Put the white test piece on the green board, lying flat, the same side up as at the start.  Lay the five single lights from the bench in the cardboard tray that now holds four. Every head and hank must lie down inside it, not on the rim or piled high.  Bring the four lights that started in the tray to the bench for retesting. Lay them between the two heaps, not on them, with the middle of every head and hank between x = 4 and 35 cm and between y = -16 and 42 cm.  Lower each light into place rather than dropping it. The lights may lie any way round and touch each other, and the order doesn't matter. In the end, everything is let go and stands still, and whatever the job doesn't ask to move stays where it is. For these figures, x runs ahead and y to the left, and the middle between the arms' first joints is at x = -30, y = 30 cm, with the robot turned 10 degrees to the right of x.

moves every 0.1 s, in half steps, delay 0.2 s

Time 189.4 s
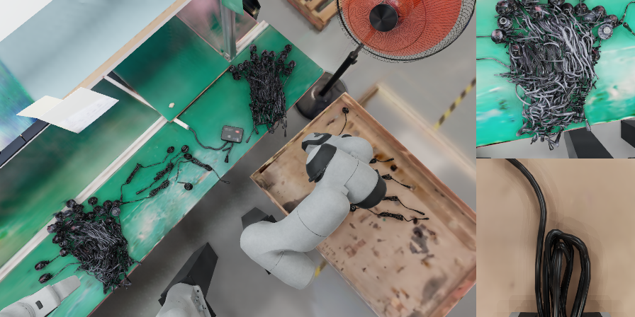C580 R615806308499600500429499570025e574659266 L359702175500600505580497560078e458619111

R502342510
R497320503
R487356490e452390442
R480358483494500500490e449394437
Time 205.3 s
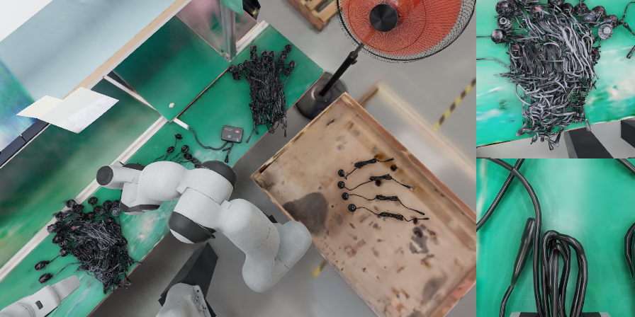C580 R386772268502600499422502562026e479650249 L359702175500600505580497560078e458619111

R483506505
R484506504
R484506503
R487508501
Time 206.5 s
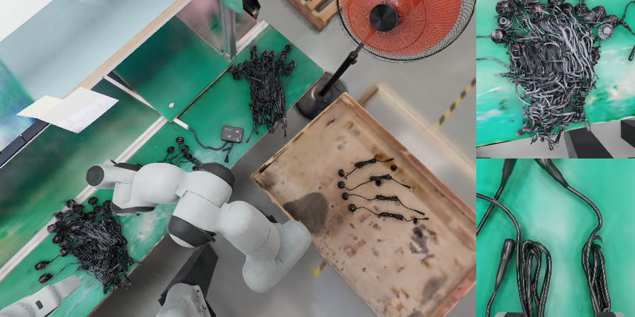C580 R381759270498600502428497569040e481646247 L359702175500600505580497560078e458619111

R633458502496544495500
R640474502494544496500
R640480502495544498500
R638482503497544499500
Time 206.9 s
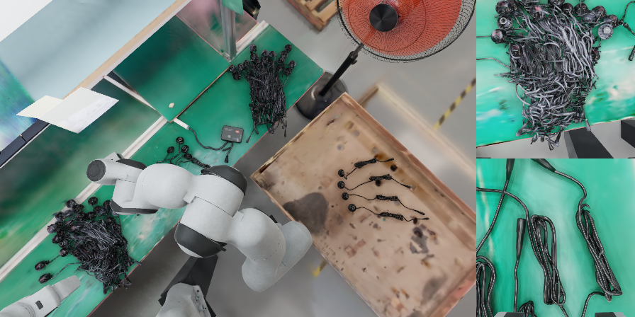C580 R392752274499600502444498583040e488637244 L359702175500600505580497560078e458619111

R636482503497546499500
R635480502497546499500
R635480502497546499500
R634480504499546498500
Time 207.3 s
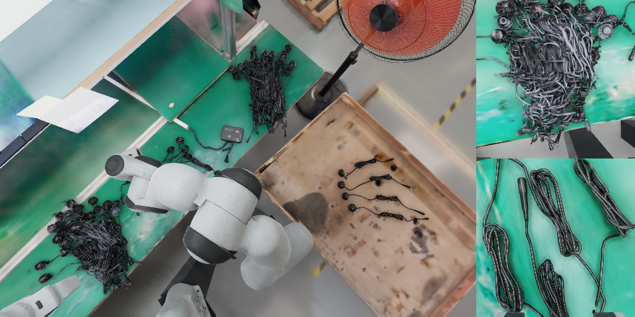C580 R407752277500600501463499593040e495631242 L359702175500600505580497560078e458619111

R634480504499546498500
R633482502500546500500
R633482502498544501500
R633482501500546500500
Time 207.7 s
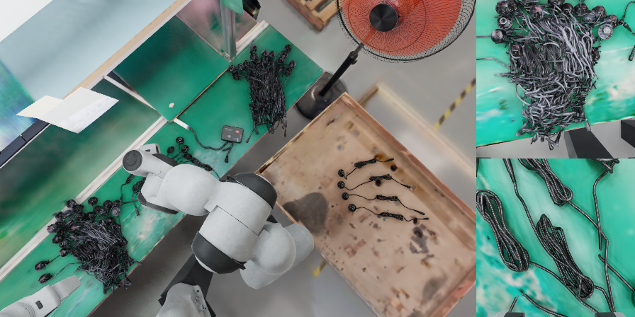C580 R422752280500600500484500599040e501626238 L359702175500600505580497560078e458619111

R633482501500546500500
R633482501500546500500
R630484499500546500500
R604484493500534500500
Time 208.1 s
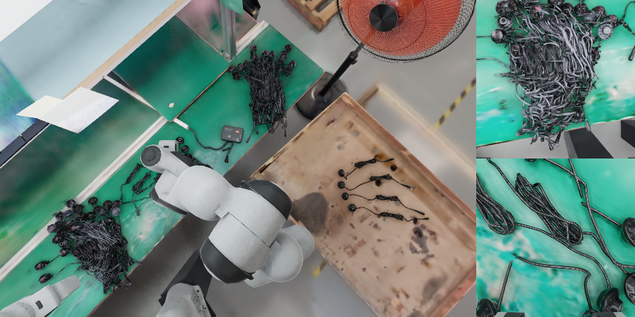C580 R436751284500600500506500600040e507622235 L359702175500600505580497560078e458619111

R596486490500530500500
R586486488498528501500
R584488488498528501500
R573488489500522500500
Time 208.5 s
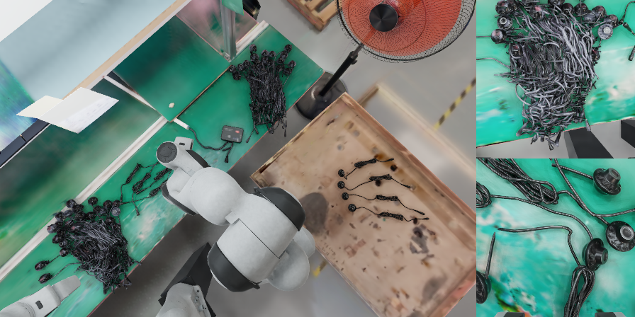C580 R447750286500600500521500598040e511620232 L359702175500600505580497560078e458619111

R568488486500520500500
R563488484500518500500
R558490484500518500500
R556490483500516500500
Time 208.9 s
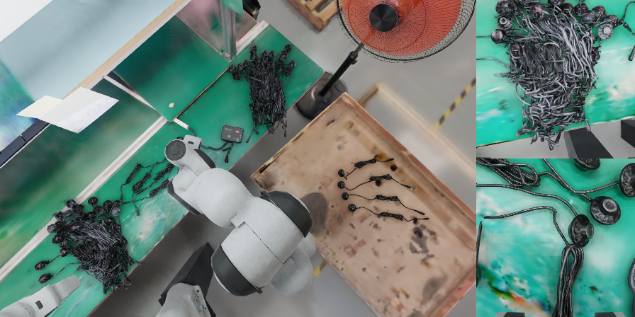C580 R453750288500600500530500595040e513618230 L359702175500600505580497560078e458619111

R554490484498514501500
R553490482498514501500
R554490484498514501500
R549490483500512500500
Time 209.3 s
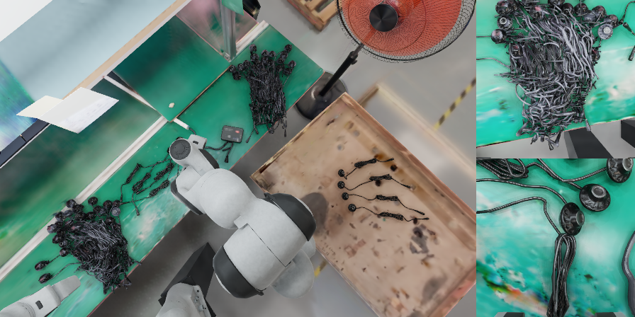C580 R456750288500600500536500593040e514618229 L359702175500600505580497560078e458619111

R544490481500508500500
R536490478500506500500
R534490477
R532490478
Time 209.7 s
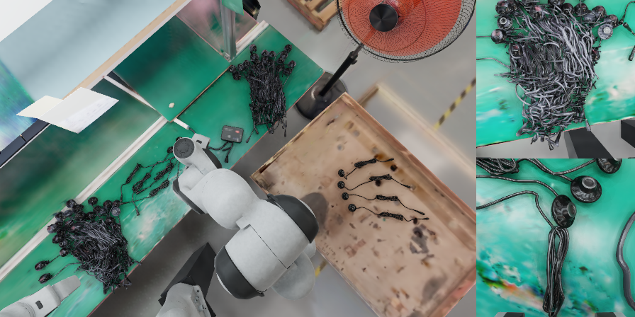C580 R458750289500600500538500592040e515618229 L359702175500600505580497560078e458619111

R532490478
R528490479
R523492484
R512494488
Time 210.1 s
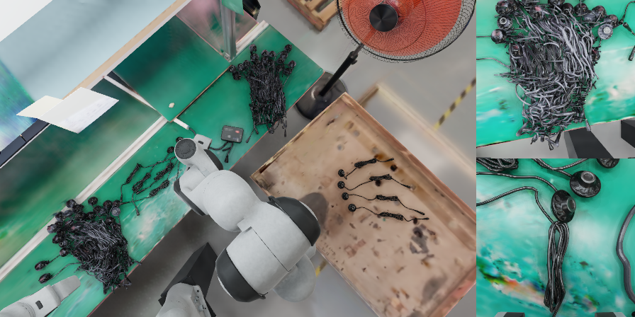C580 R461749288500600500540500591040e516617227 L359702175500600505580497560078e458619111

R504498494
hold
R495504504
R496506506
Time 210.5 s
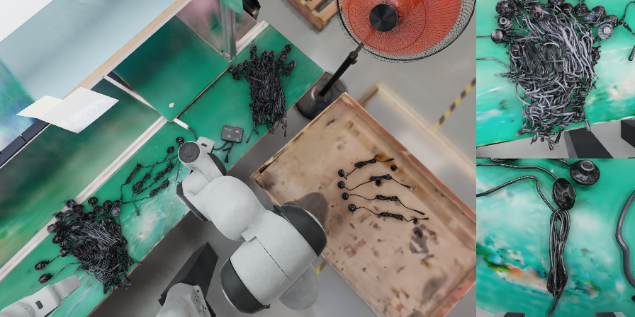C580 R463748285500600501541499591040e517616224 L359702175500600505580497560078e458619111

R496506506
R495506504
R493506505
R493506505
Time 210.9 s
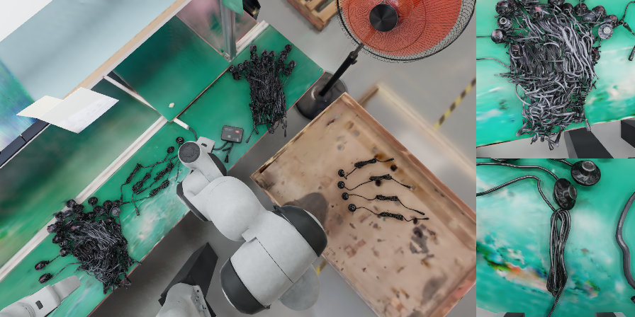C580 R463748286500600501540499592040e517616224 L359702175500600505580497560078e458619111

R493506505
R493506505
R493506505
R495504504
R496502502
R498502501
hold
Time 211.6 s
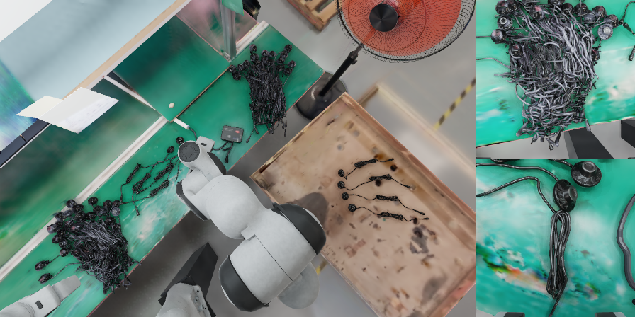C580 R462749286500600500540500592040e517616225 L359702175500600505580497560078e458619111

hold
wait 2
R485522506500504500505
R469546513500508500505
R465550515499510498500
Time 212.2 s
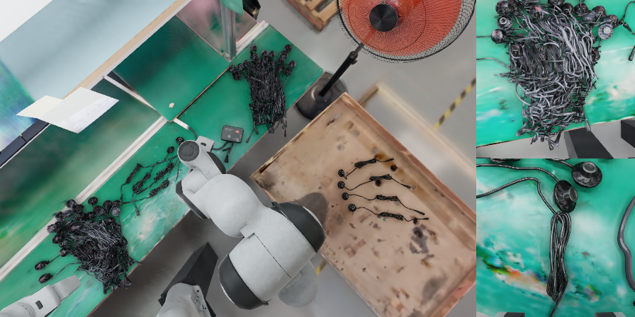C580 R462749286500600500540500592042e516617227 L359702175500600505580497560078e458619111

R465574515499510498500
R469588513499508498500
R476582510501506497500
R485580506501506497500
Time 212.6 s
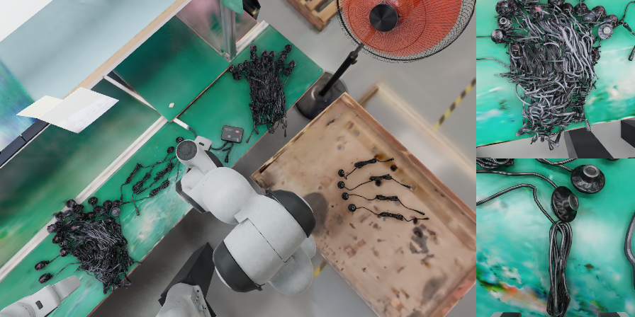C580 R458757288499600500543501590044e512620234 L359702175500600505580497560078e458619111

R490572507
R493560505
R493554505
R493542503
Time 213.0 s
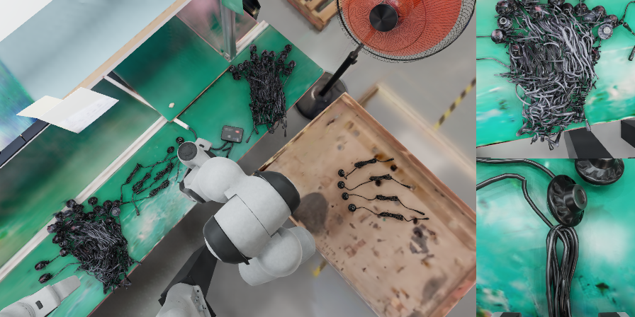C580 R457768288499600499545502589044e507626243 L359702175500600505580497560078e458619111

R493534503
R494526502
R494518502
R494514502
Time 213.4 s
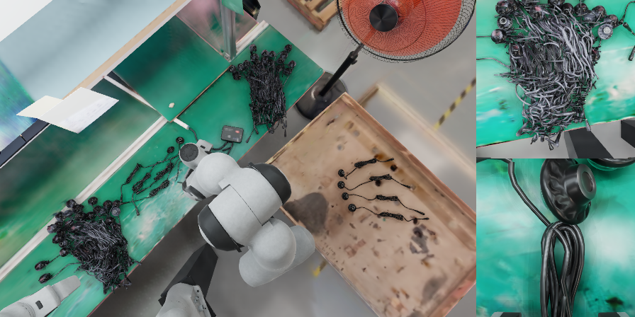C580 R457774289499600498545502589044e504630247 L359702175500600505580497560078e458619111

R494510502
R496506502
R496504502
R496502502504500498493
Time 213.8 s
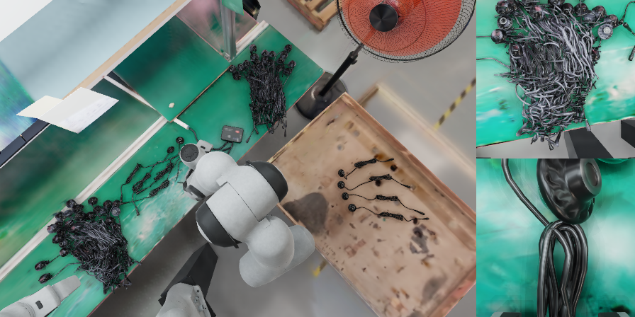C580 R457776289499600498545502589044e503631249 L359702175500600505580497560078e458619111

R496500502504500498493
R496500502504500498486
R496500502503502497486
R498500501501502497486
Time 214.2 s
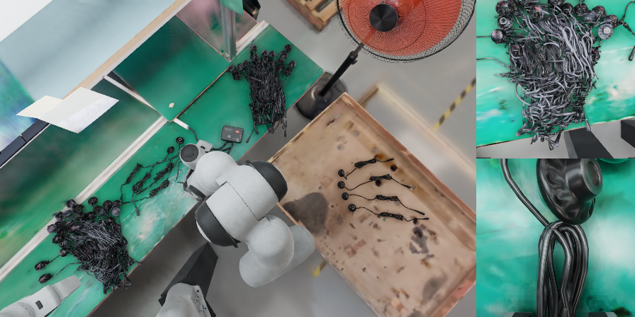C580 R457776289500600499545501589033e503631249 L359702175500600505580497560078e458619111

R498500501500502500486
R500500500500500500493
R501500502500500500493
R500484496500500500493
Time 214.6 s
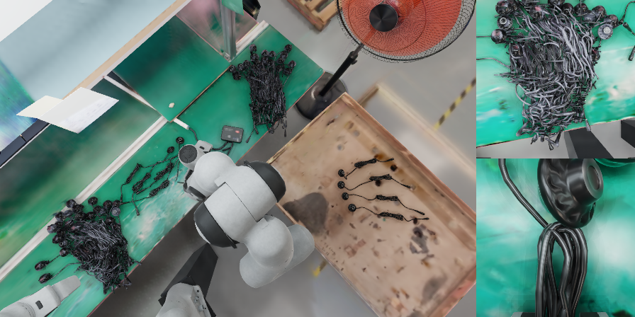C580 R456776289500600500545500589022e502631248 L359702175500600505580497560078e458619111

R502468490
R501428478
R503390466
R507354454
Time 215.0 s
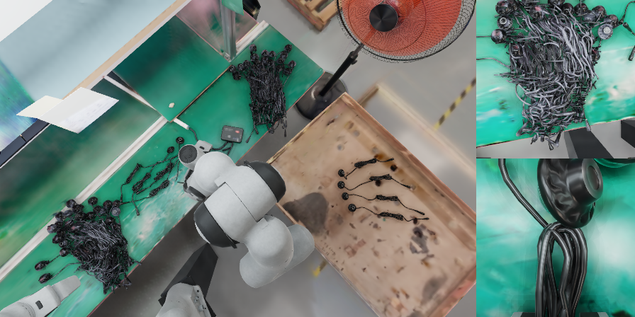C580 R455776289500600500545500589022e503629246 L359702175500600505580497560078e458619111

R518332445499498498490
R529368451
R537372450501488497490
R540376446499484498490
